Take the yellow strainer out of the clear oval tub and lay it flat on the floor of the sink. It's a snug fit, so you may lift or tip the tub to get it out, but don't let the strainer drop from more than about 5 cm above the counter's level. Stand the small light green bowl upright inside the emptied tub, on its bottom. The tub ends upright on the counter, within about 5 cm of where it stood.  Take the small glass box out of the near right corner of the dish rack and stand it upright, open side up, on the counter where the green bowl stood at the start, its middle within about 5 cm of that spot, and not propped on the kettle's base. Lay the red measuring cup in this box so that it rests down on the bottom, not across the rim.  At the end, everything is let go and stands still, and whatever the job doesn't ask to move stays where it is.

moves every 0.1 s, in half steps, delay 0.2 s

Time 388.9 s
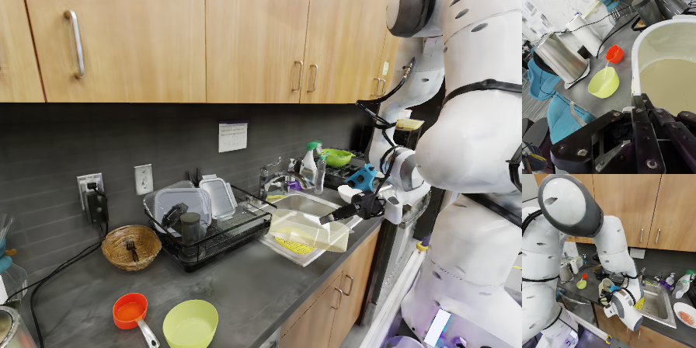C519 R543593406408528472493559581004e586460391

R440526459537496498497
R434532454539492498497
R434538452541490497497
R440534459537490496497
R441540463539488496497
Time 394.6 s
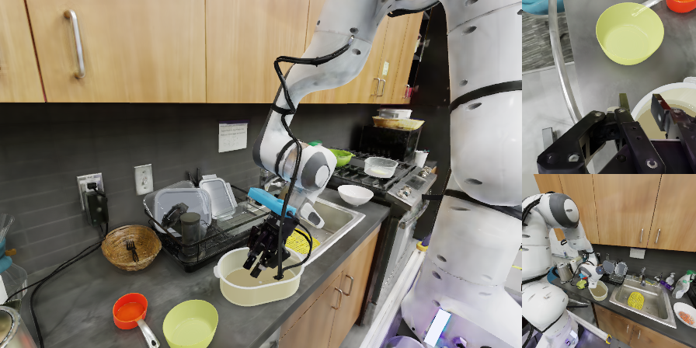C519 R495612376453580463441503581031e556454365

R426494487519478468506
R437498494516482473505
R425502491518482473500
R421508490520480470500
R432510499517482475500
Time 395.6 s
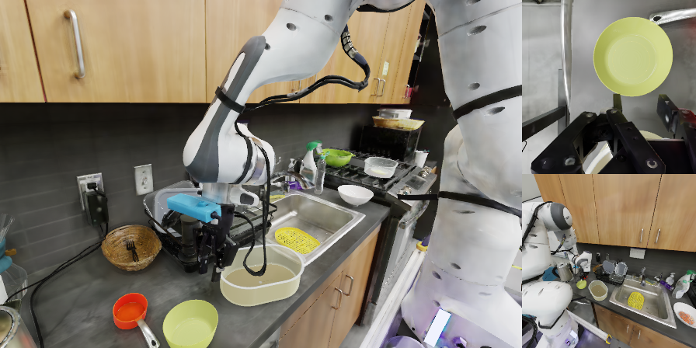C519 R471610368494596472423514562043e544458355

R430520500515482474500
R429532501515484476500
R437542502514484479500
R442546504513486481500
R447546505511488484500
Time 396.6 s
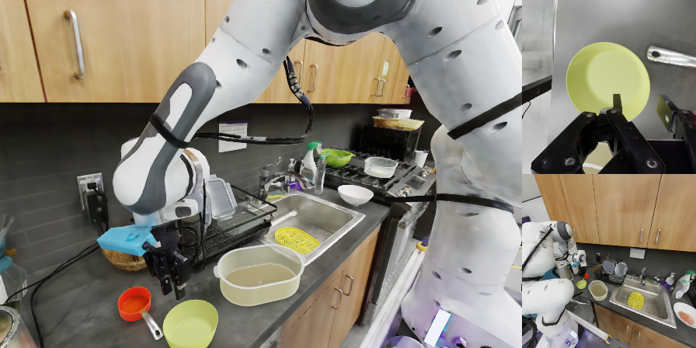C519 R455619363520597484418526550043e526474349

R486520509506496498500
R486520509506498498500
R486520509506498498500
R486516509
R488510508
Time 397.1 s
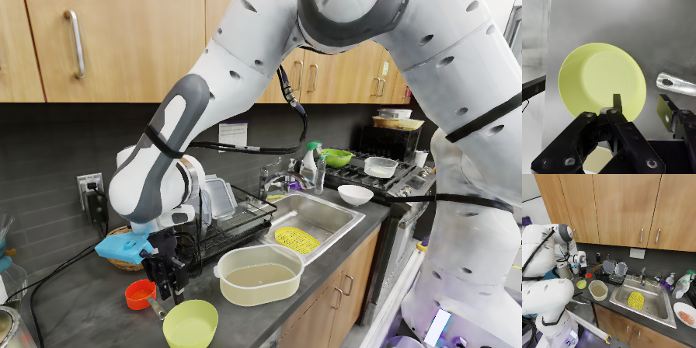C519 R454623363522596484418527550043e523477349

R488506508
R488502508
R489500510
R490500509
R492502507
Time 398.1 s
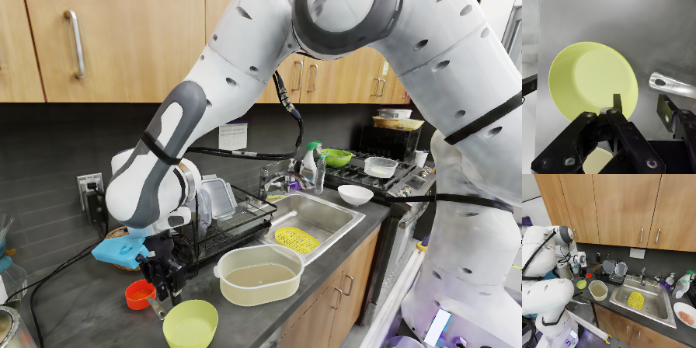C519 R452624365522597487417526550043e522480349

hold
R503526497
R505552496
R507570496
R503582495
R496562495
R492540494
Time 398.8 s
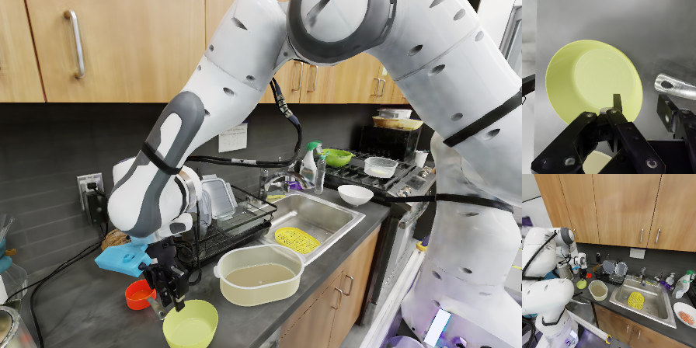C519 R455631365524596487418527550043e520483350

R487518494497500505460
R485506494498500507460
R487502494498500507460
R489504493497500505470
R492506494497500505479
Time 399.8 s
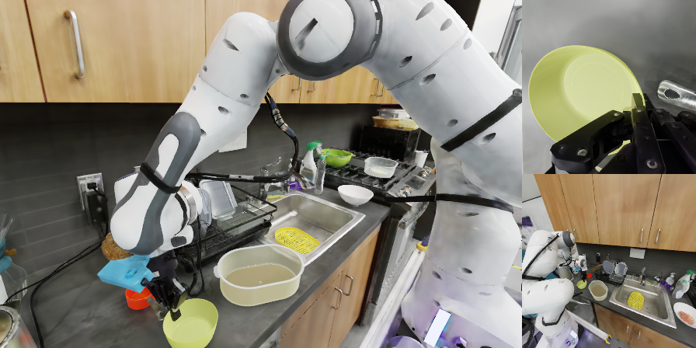C519 R454636365525596488418527550004e519485350

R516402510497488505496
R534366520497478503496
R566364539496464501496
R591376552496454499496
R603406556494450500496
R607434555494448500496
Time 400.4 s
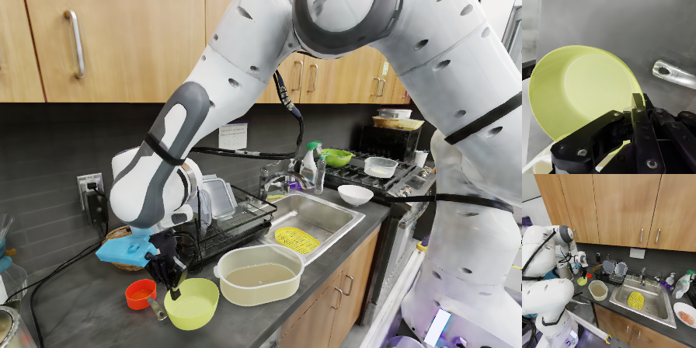C519 R456620370525596492412526539004e524477350

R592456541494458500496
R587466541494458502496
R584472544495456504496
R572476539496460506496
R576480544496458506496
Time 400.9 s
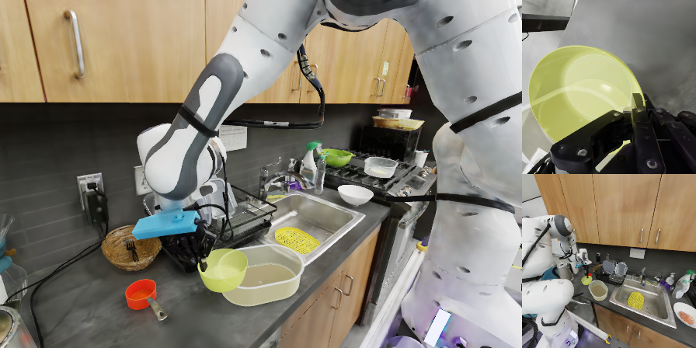C519 R471612381529596498405529514004e533466352

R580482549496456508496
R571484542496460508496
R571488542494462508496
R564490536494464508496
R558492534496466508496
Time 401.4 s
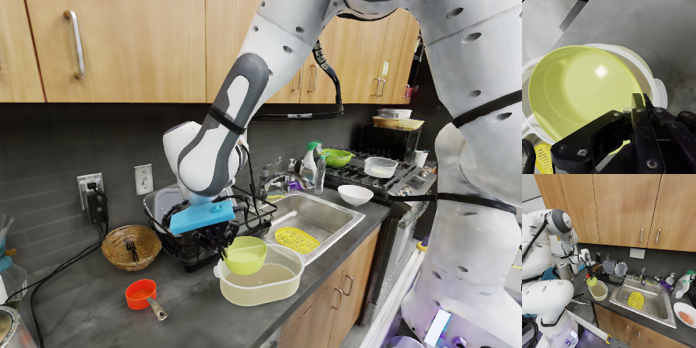C519 R482611391529595504405530492004e538462354

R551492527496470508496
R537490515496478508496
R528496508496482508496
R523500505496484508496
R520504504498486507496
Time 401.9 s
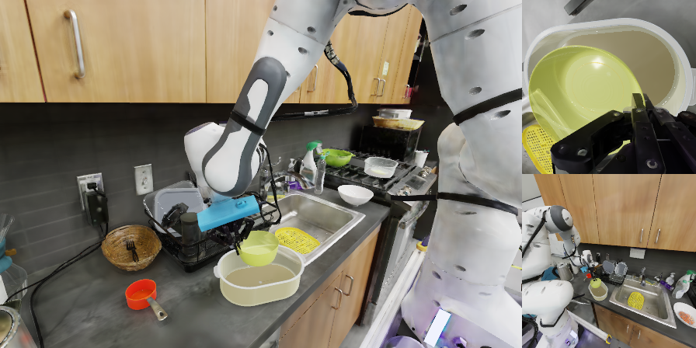C519 R490612397528596507407529478004e541460356

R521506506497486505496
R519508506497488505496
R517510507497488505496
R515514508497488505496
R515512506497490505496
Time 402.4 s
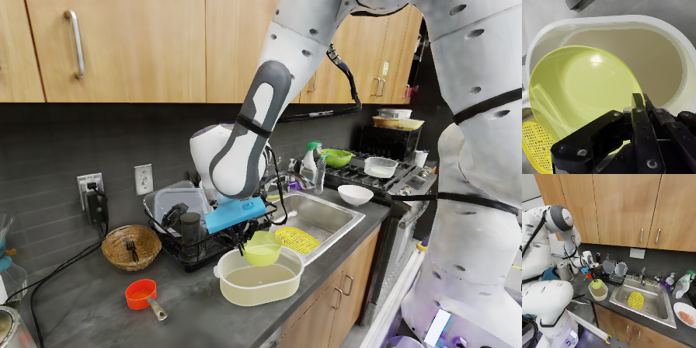C519 R492613398528596508408529474004e541460357

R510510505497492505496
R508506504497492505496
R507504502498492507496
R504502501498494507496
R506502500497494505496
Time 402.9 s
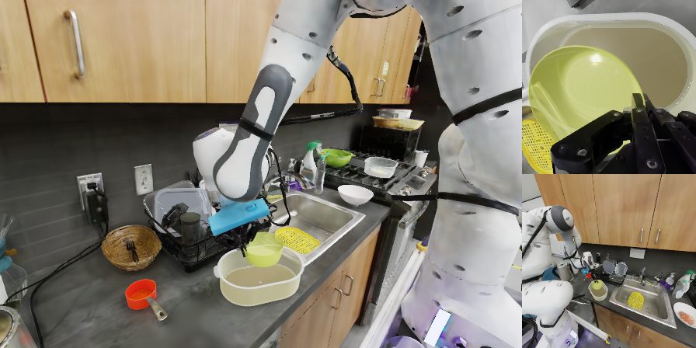C519 R493615399527596509408529472004e541460358

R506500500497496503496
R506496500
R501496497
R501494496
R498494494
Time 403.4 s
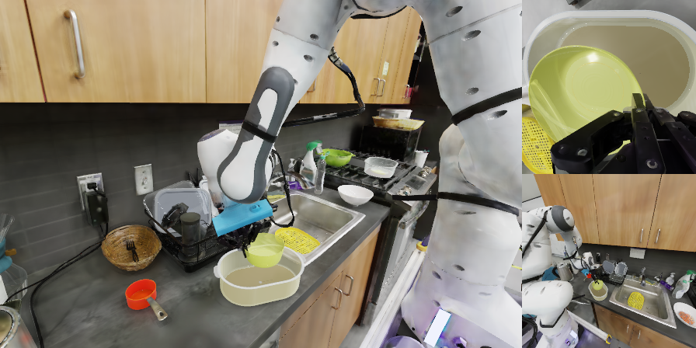C519 R494616400525596509409527469004e542460358

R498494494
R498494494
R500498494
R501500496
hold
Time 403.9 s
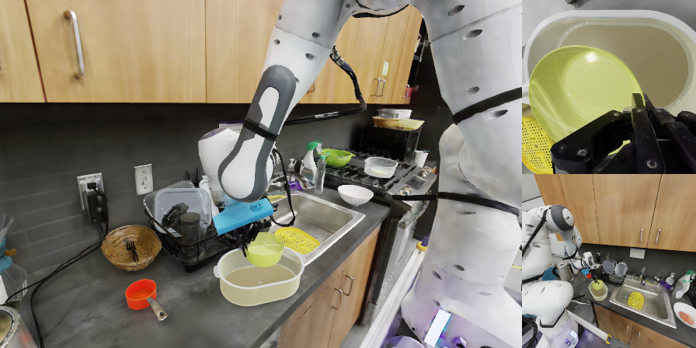C519 R493615399525597509409526469004e542460358

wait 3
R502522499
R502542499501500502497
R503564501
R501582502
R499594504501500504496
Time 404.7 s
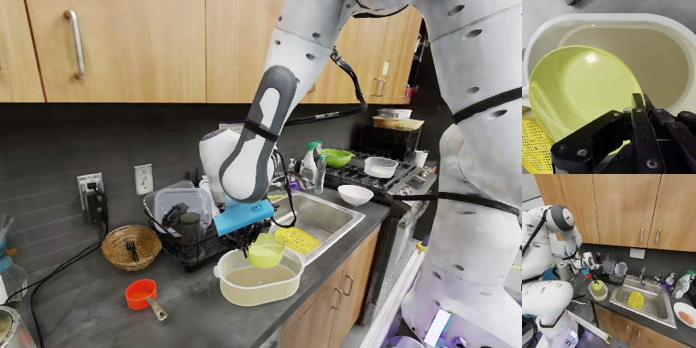C519 R494617399524597508408526469004e541461359

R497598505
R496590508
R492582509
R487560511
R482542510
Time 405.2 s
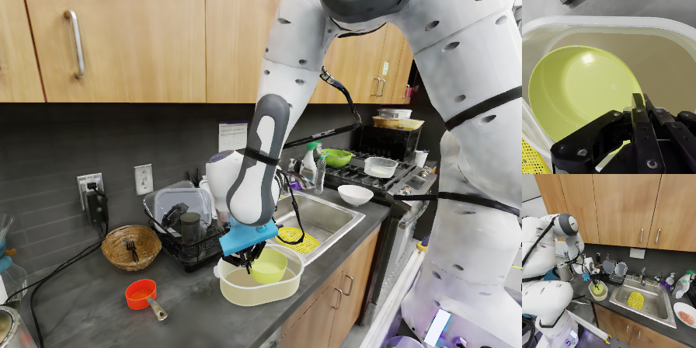C519 R497630398523597508409525468004e534468361

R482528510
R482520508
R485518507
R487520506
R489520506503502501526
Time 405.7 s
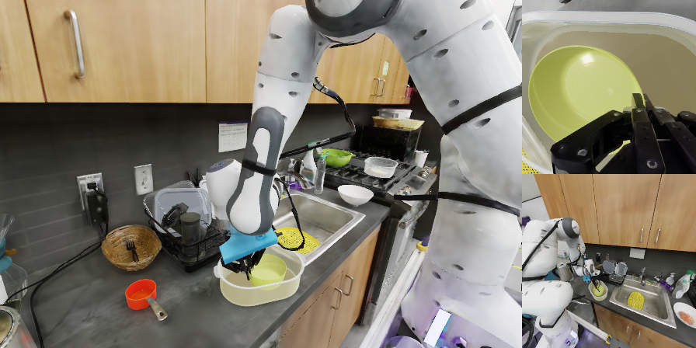C519 R496634399523597508409525468004e531471362

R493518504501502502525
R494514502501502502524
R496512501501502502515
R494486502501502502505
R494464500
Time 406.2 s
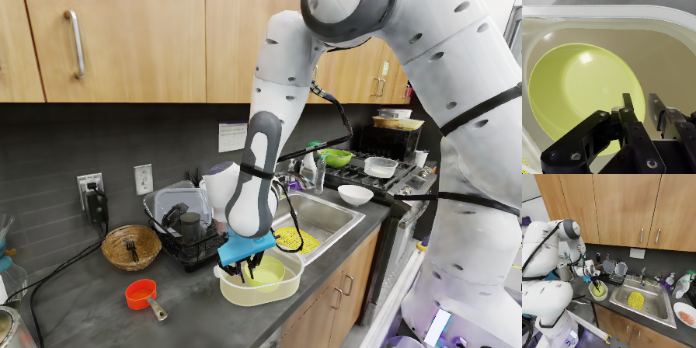C519 R495636399522597508408524469030e531472363

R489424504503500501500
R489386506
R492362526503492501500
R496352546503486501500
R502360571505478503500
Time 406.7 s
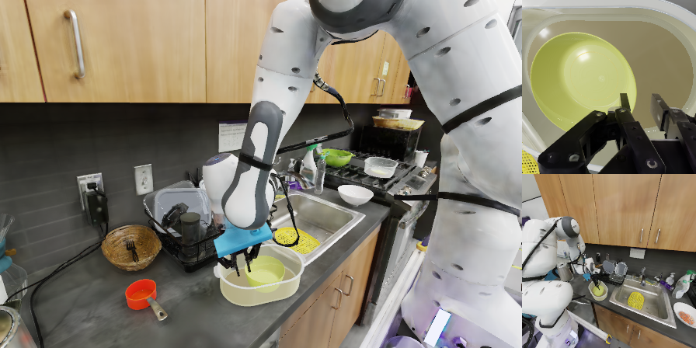C519 R490626401520598509407522470029e535467362

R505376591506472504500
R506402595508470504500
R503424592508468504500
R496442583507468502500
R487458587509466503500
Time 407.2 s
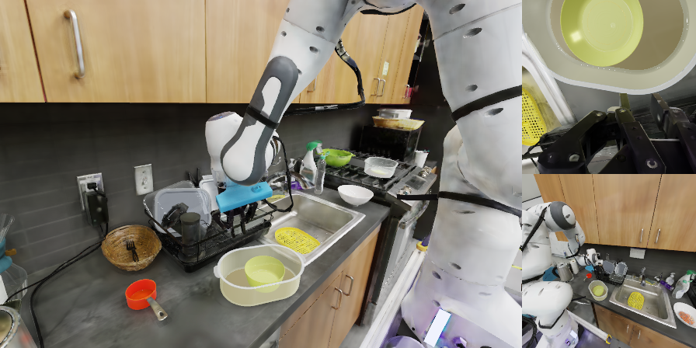C519 R487605416513598514411517459029e547458362

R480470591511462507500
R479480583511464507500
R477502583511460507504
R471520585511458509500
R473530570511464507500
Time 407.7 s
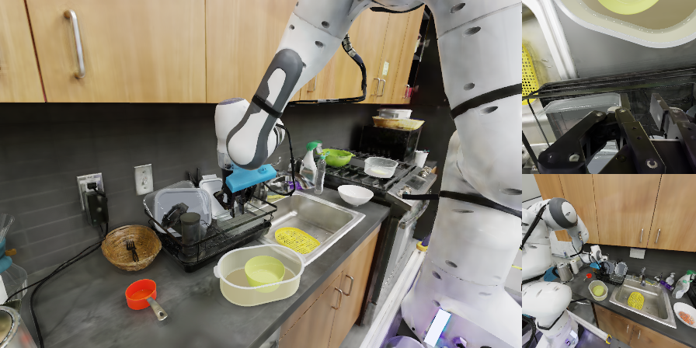C519 R484598431504598520418515444030e549457365

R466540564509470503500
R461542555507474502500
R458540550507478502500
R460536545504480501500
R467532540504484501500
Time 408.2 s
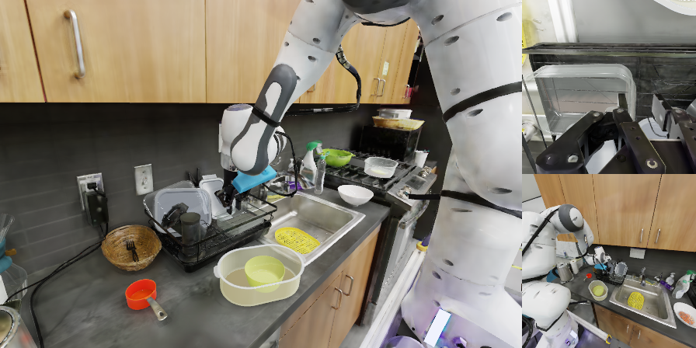C519 R479603442496597524427513433033e546462371

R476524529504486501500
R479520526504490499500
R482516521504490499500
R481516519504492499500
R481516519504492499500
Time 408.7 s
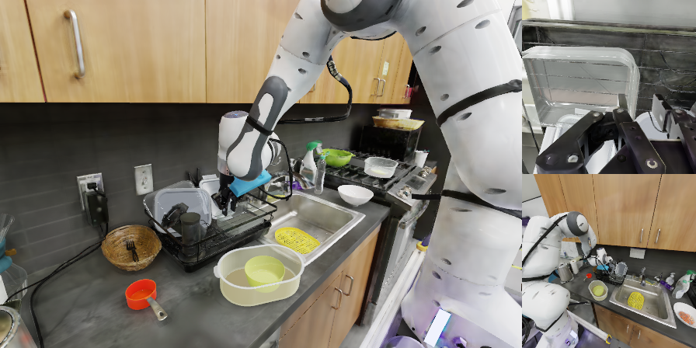C519 R475607446494597525430513430033e543467375

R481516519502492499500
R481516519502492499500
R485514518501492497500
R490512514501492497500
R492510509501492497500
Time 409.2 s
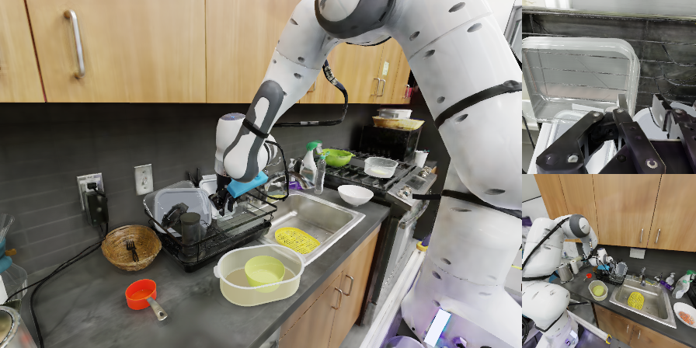C519 R472609449493597525430513429033e542469377

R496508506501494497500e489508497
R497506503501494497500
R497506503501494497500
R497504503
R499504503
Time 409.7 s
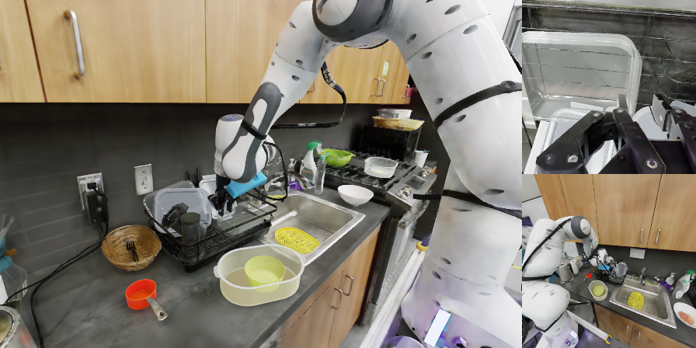C519 R472609449493597525432513428033e541470378

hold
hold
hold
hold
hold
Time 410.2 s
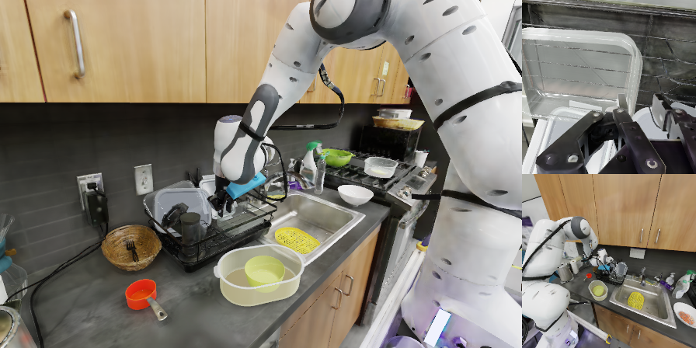C519 R471610450493596525433514427033e540471377

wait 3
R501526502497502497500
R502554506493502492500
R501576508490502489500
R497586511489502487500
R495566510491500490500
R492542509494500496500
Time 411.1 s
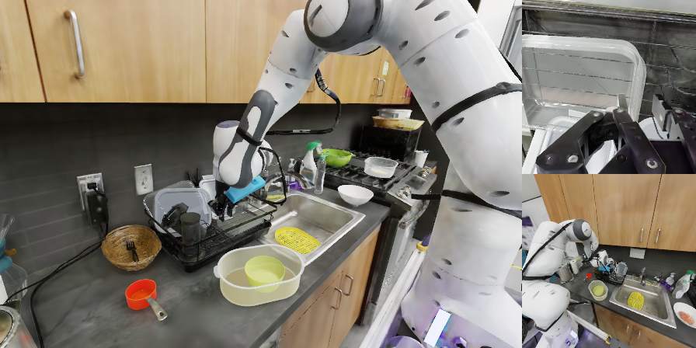C519 R473618450498597523433515427033e537475379

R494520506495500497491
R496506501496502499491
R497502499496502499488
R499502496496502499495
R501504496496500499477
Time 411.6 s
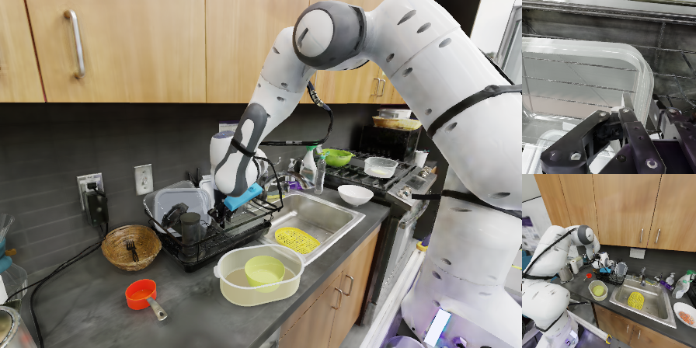C519 R472623452499598522433516427023e534480381

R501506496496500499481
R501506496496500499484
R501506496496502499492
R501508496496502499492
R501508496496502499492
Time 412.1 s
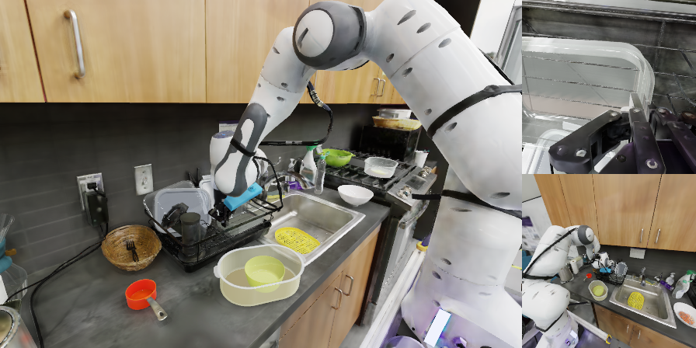C519 R472623452499598522433516427008e534480382

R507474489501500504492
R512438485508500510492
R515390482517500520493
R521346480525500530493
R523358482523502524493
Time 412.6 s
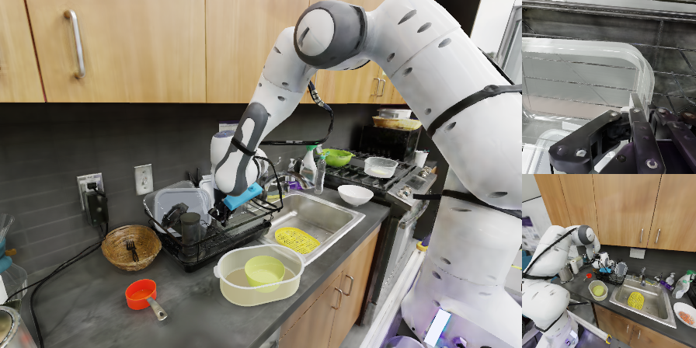C519 R471621452496597523433514427007e536477380

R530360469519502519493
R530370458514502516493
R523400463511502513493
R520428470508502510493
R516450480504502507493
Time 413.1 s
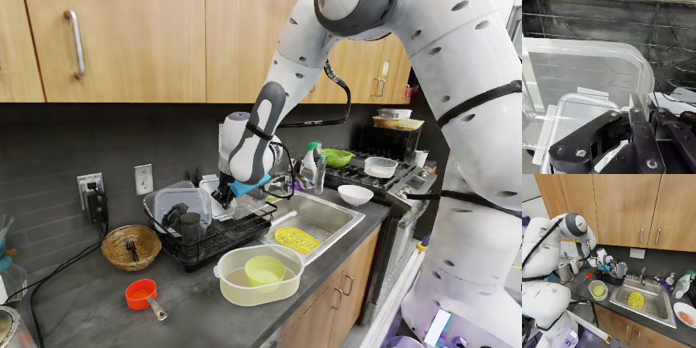C519 R473602450485593533431514429007e542467373

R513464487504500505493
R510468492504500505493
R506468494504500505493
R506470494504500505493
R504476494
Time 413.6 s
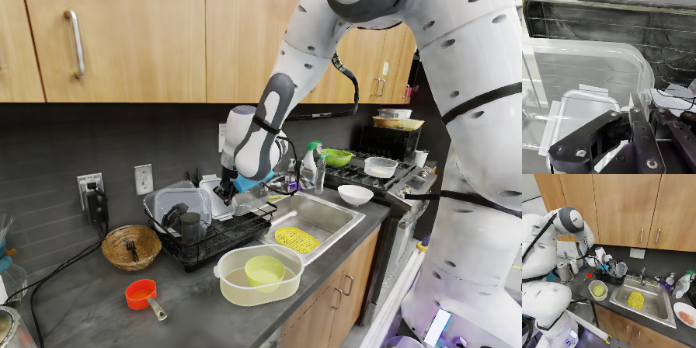C519 R474599448484593534431514429007e545463370

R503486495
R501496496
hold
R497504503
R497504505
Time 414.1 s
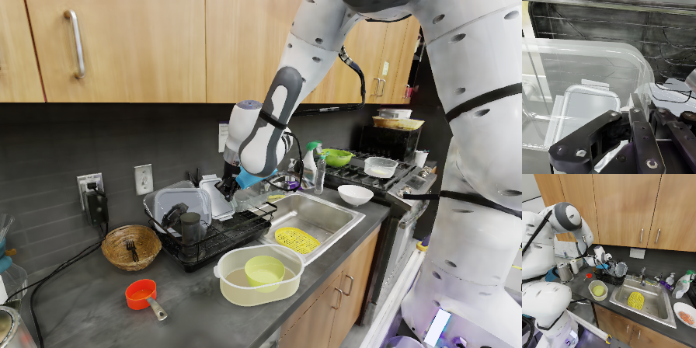C519 R475595447482592535431513429007e547460368

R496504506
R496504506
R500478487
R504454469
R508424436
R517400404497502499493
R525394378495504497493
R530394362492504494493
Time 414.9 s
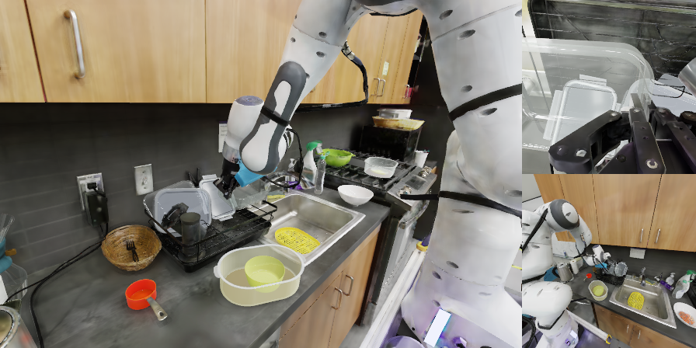C519 R474589442482591536431514429007e551456364

R530412368492504494493
R527428379492504494493
R525442393494504494493
R522460427496504495493
R514470428496502495493
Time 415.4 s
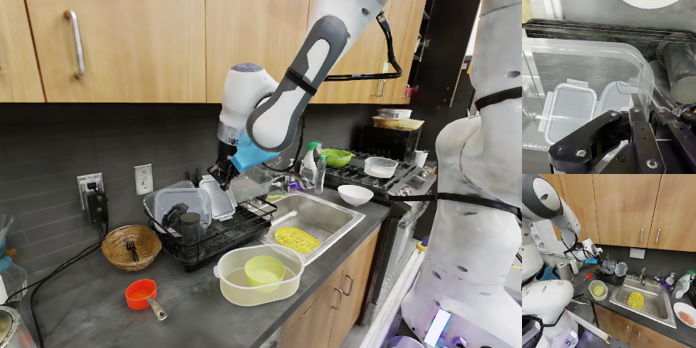C519 R475574420484593533430513430007e566447353

R508474423496502493493
R502474411496502493493
R501478428496502495493
R498482425496502495493
R497488421496504493493
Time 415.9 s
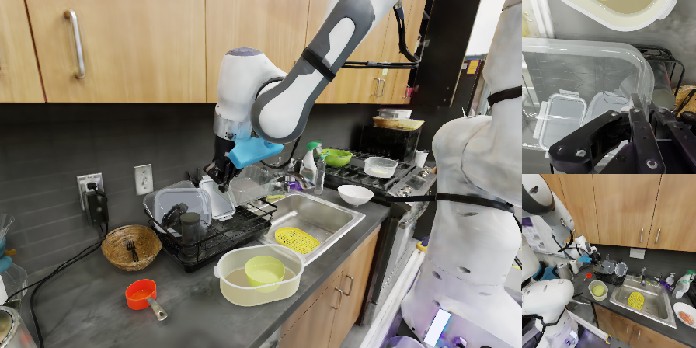C519 R475570406486594531430512430007e574444350

R493492410495504491493
R494494426496504493493
R489500423496504493493
R489506422496504493493
R486510412493506492493
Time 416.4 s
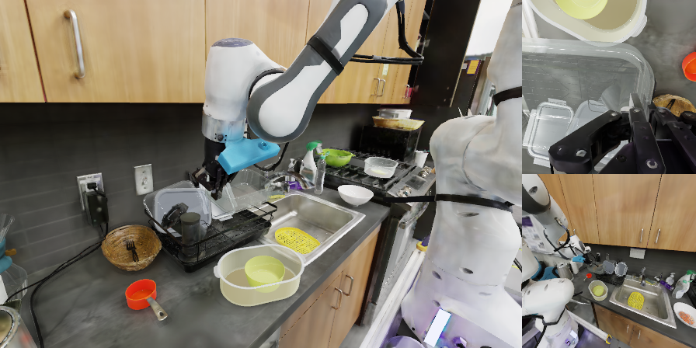C519 R473570392488595530429513430007e575444347

R487508429494504494493
R482516428494504494493
R478526427495506491493
R475534418494506489493
R476528434495506491493
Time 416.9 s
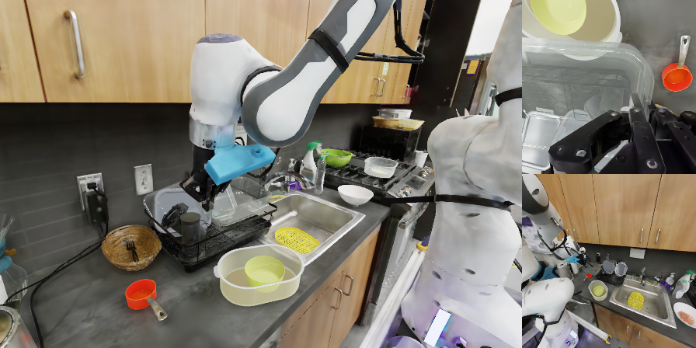C519 R470572379489595528429512431007e573444345

R470534434495506491493
R468538435495506491493
R463544426494508489493
R469538439497506491493
R468544437497506491493
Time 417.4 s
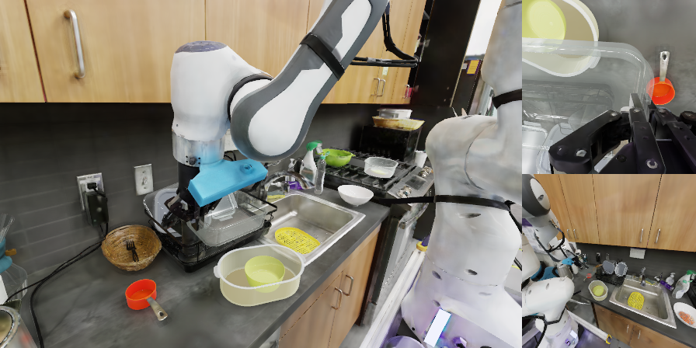C519 R467578366491596525428511432007e567445343

R468552437497506491493
R465560432494508489493
R471550444495508491493
R469558445495508491493
R470568447495508491493
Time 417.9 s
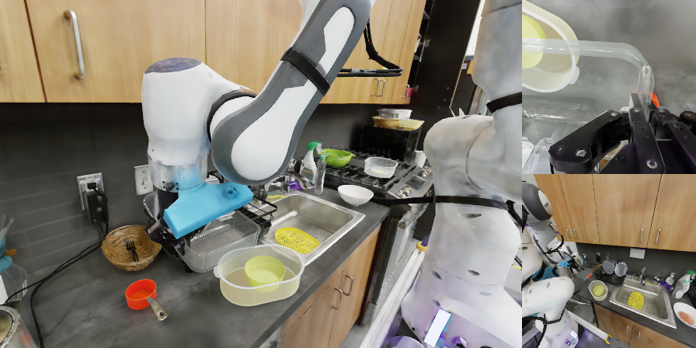C519 R462586356494597524427512433007e558449341

R468578441495508491493
R473564450496506493493
R474574452496506493493
R475580456496506493493
R476592453494508494493
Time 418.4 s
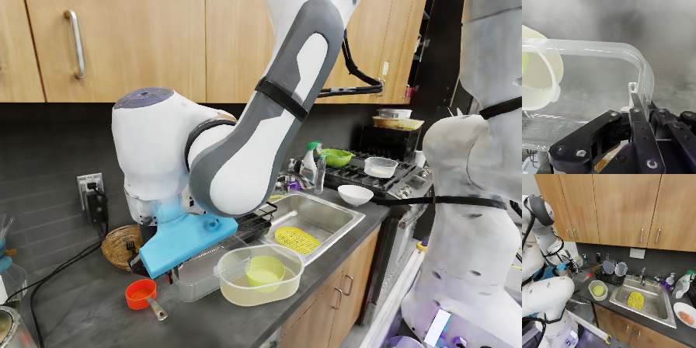C519 R459596348497597524426514435007e547454338

R480576460494506494493
R482582466496506493493
R484588470496506493493
R484596470496508495493
R487580475496506495493
